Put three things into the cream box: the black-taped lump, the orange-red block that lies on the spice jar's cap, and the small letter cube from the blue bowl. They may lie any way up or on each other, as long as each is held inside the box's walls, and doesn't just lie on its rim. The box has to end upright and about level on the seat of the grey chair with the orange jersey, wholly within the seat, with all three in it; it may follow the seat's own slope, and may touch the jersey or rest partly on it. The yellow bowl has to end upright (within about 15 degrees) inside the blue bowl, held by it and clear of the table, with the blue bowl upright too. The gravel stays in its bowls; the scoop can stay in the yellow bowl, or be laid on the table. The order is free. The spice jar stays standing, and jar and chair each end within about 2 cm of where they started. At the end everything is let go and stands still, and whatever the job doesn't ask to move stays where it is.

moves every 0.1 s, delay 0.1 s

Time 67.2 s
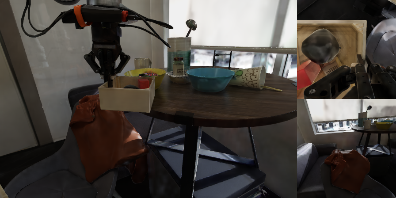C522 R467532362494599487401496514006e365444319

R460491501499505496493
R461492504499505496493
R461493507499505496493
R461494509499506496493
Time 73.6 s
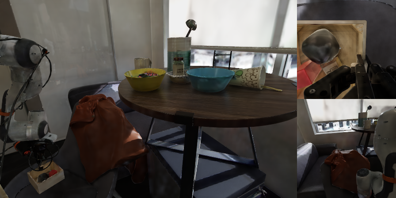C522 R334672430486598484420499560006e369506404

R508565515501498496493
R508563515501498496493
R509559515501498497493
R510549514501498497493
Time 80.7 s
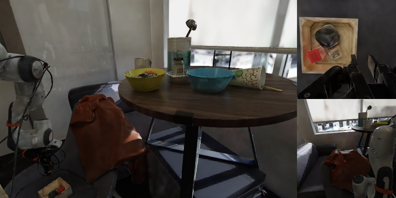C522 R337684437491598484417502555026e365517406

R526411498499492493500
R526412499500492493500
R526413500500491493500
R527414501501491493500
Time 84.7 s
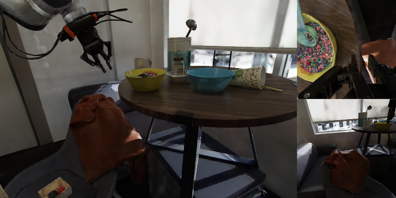C522 R458529413540592502408540496026e368445313

R534488514500500495500
R533488513500500495500
R531488513500500495500
R531488513500500496500
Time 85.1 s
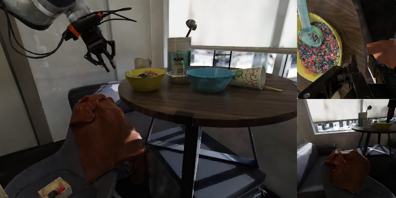C522 R461529414540592501409540496026e369444315

R531489513501500496500
R530489513501500496500
R527490513501500496500
R524490513501501496500
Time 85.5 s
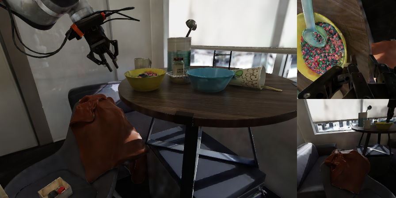C522 R464529414541591501409541495026e370444317

R522489513501501496500
R522489512501501496500
R521489512501501496500
R519491511500500496500
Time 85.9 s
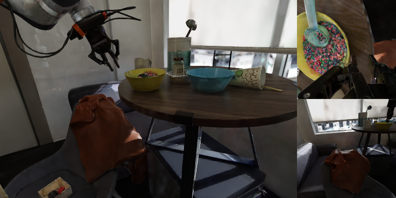C522 R466528414541591502409541496026e370444318

R514493508
R509496505
R504497501
R501498499
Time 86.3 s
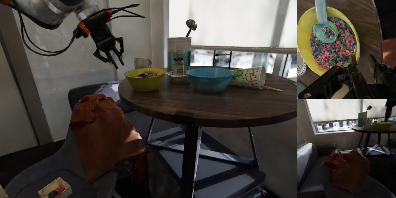C522 R470527417543590502410543496026e372444321

R499498498
R498498498
R497499498
R497499498
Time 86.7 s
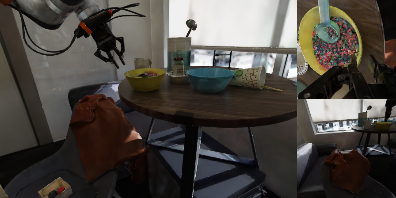C522 R470526417544590501410544495026e372444322

R497499498
R497499498
R497499497
R497500497
R497501497
R497502498
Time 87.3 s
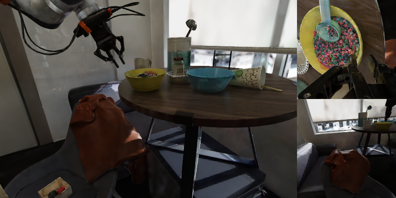C522 R470526417544590502411544495026e372444321

R498502498
R499502499
hold
hold
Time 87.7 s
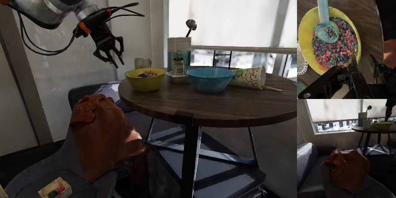C522 R470526417544590502410544495026e372444321

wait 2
R504508500
R508515500501501501500
R510520500
R511521502
R511521503
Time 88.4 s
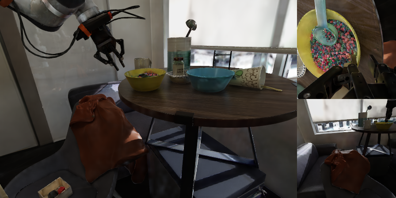C522 R470529416544590501410544496026e372444321

R511518505
R511515505
R510512505
R510511505
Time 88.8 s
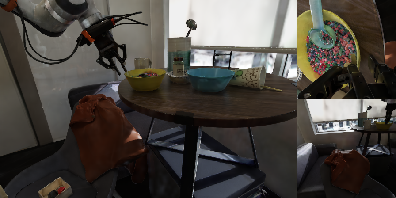C522 R472533415543590501410543496026e373444323

R509511504
R509511504
R509510504
R508508504
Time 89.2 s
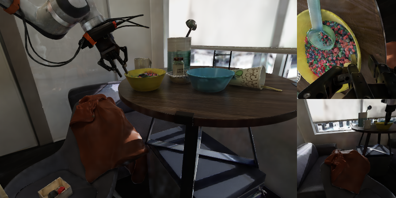C522 R473535415543590502410543496026e374444324

R507506504
R506504504
R506503504
R506503504
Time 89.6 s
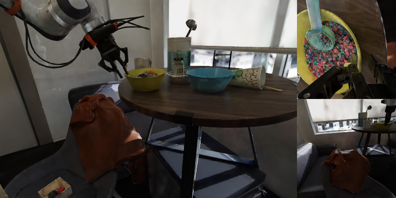C522 R473536415543590502410543496026e374444325

R505503504
R504503503
R503501503
R502499503
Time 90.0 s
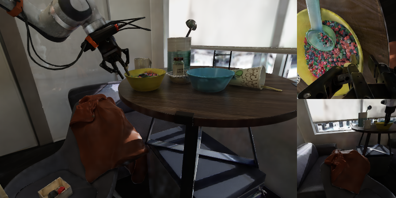C522 R474538416543590502410543496026e375444326

R501497502
R501497502
R500498501
hold
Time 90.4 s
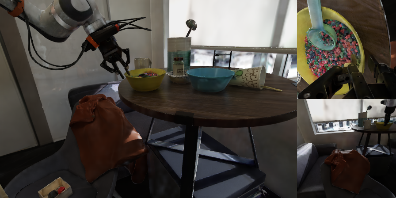C522 R475537416543590502410543496026e375444326

hold
hold
R500500499499501500474
R500500499499501500474
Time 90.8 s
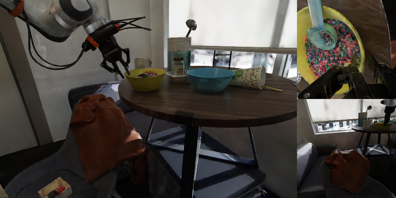C522 R475537417543590503410544496024e375444326

R499500499499501500477
R499500499499500500488
R500499499500500500495
R500499499500500500495
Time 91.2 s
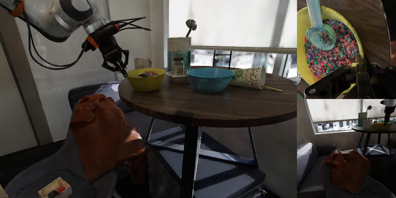C522 R475537417543590502410544497005e375444327

R500499499500500500495
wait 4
R500484499
R500469499
R505446495
R510427493
R521421489502498500495
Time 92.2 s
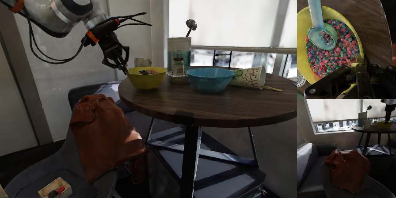C522 R476532415543590498410543498005e375444326

R529424484503497500495
R538442484503497500495
R543459487503497500495
R546474493502497500495
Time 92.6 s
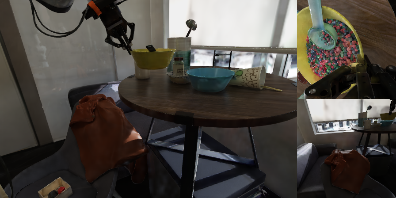C522 R485513409544590499410544498005e374444323

R549483499501497500495
R552489504501497500495
R555492507501497500495
R558492509502497499495
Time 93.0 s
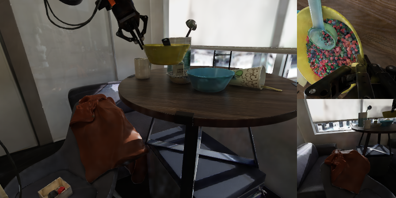C522 R496509404542591499409542499005e378445327

R560491509502496498495
R561490510502496497495
R562489509503496497495
R563489509503497496495
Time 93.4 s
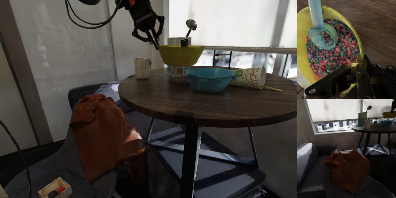C522 R510510403540591498409540498005e384447336

R564489509503497496495
R564492508502497496495
R564495508502497496495
R556505508502497496495
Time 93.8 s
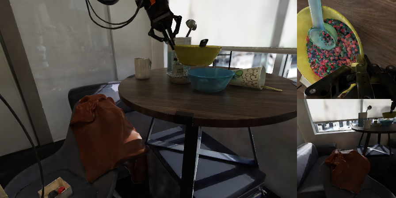C522 R525511402540592498408540498005e392451346

R548513507502497496495
R535521508502497496495
R525523508503496496495
R517514508504496496495
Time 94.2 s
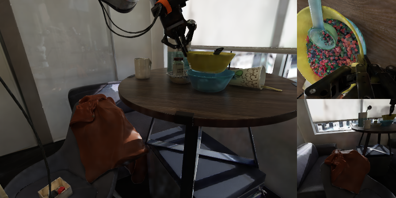C522 R535519402540592497408540498005e400456352

R511511507504496496495
R507509506505497496495
R505508505505497496495
R504505505505497496495
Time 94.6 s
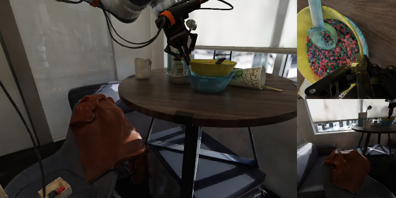C522 R537526403541591496409540497005e402458354

R504504505505497496495
R504502505505497497495
R504502504505498497495
R504503503505498497495
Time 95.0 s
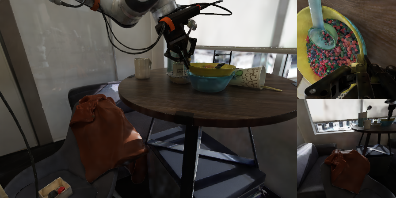C522 R537530403541591497409541497005e402458355

R504502503505498497495
R504502503504498497495
R504503503504498497495
R503501503504498497495
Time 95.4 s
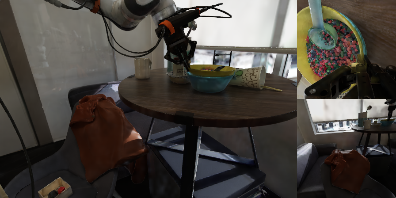C522 R537532403541591497409541496005e402458355

R503501503504498498495
R503500503504498498495
R503499503504498498495
R503499503504498498495
R503499503504498498495
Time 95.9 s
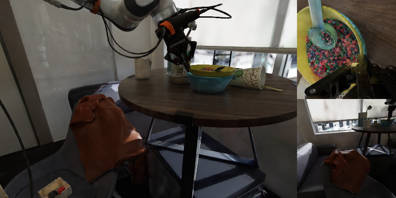C522 R537532403542591498409542496005e402458355

R502499503504498498495
R501499502503498499495
R499498501
R498497501
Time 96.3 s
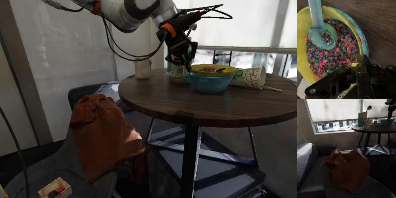C522 R538533403543590500410543497005e402458354

R497497501
R497497501
R497497501
R498497500
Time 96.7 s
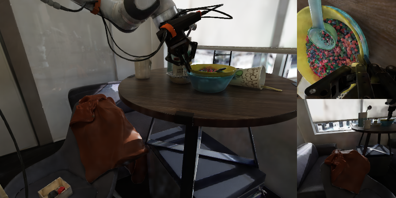C522 R538533404543590501410543496005e402458354

R499497499
R500498499
R501498499
R501498499
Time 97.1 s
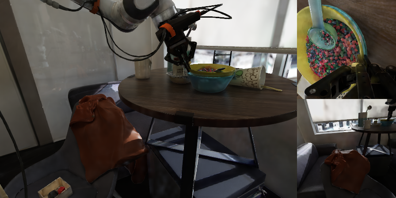C522 R537532404543590502410543496005e402457354

R501498499
R501499499499501500514
R501499499499501500511
R501499499499501500511
R501502499
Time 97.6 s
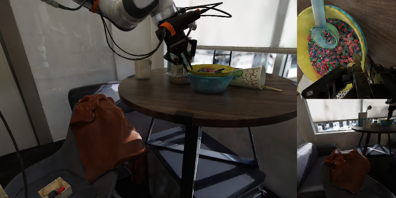C522 R537531404544590503410544496016e401457353

R501506499
R501508499
R501508499
R502507499
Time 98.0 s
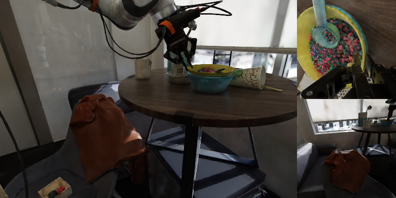C522 R537530404544590503410544497016e401457353

R502505499
R502504499
R502502500
R495487500
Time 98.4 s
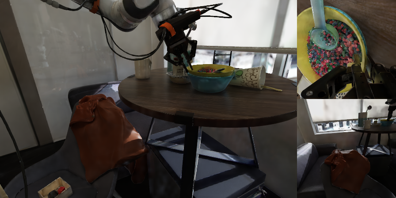C522 R537532404543590501410543496016e401457354

R488472500
R485458500501500500523
R483448499502500500523
R484447498502500500537
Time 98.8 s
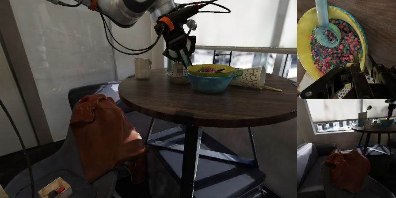C522 R536526404544590500410544496024e400457353

R484452496502500500527
R486463497501500501528
R488472498501499501518
R491481499501499501512
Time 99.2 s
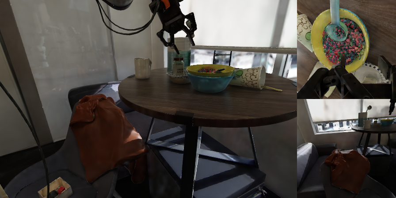C522 R534512404544590501410544497062e397454350

R492487499
R493493499
R493496499
R493497499
